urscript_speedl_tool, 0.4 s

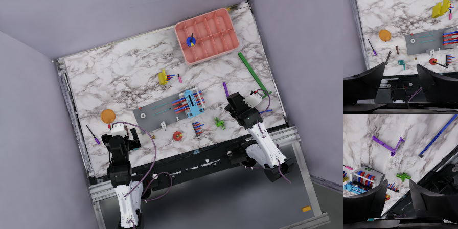R 311 1302 91, 17 92 34, 75 10 -65, 60. L -219 1192 -40, -14 76 64, 98 0 22, 89. Camera 1462, 0 100 5, 100 0 0

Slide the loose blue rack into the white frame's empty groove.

speedl(in_tool([-0.002, 0.064, 0.074, -0.46, 0.26, 0.79]), a=5) # right
rq_move(84) # right
speedl(in_tool([0.000, 0.000, 0.000, 0.00, 0.00, 0.00]), a=5) # left
rq_move(1) # left
